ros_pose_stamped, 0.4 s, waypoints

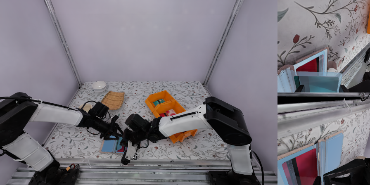R 145 109 56, 5 70 -72, 5 71 70, 3. L 189 129 50, -5 -71 -70, -3 -70 71, 44. Camera -169 8 666, 77 2 -64, 2 -100 -1
right_pose: {position: {x: 0.1450, y: 0.1092, z: 0.0556}, orientation: {x: 0.032, y: 0.926, z: 0.377, w: 0.014}}
right_gripper: {position: 0.0031}
left_pose: {position: {x: 0.1894, y: 0.1294, z: 0.0505}, orientation: {x: 0.923, y: -0.023, z: -0.020, w: 0.384}}
left_gripper: {position: 0.0443}

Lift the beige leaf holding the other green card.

right_pose: {position: {x: 0.1450, y: 0.1101, z: 0.0576}, orientation: {x: 0.031, y: 0.923, z: 0.383, w: 0.014}}
right_gripper: {position: 0.0000}
left_pose: {position: {x: 0.1881, y: 0.1423, z: 0.0602}, orientation: {x: 0.921, y: -0.023, z: -0.021, w: 0.388}}
left_gripper: {position: 0.0565}
